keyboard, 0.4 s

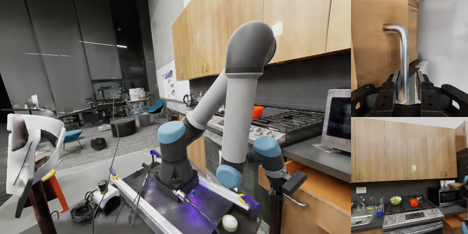R 413 496 507, 40 91 15, -85 42 -31, 21. Camera 551, -2 21 98, 99 10 0

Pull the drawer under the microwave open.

> a23 s8
